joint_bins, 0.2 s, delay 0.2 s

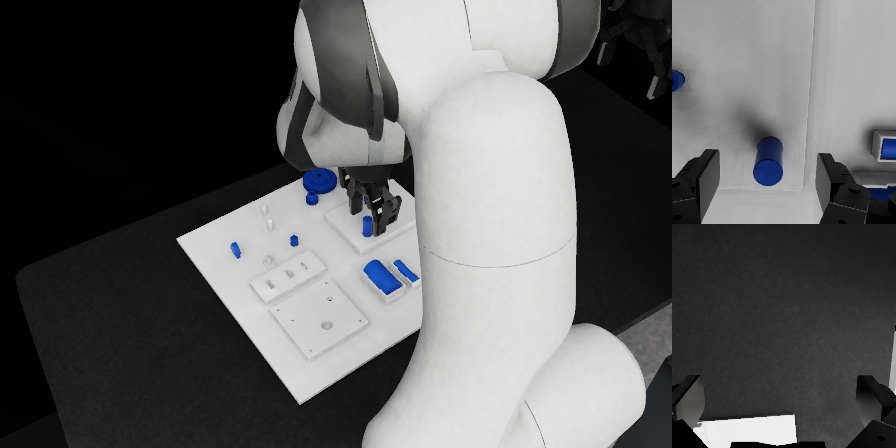R joints 0 -41 -1 -153 0 113 44, 331 -256 307, 0 1 -100, -100 0 0, 85. L joints -4 19 -15 -133 10 151 13, 489 74 61, 0 1 -100, -100 -8 0, 53. Camera -178 507 884, 60 -34 -73, -51 -86 -2

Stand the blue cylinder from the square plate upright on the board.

128 128 128 128 128 128 128 255 128 128 128 129 128 128 128 0
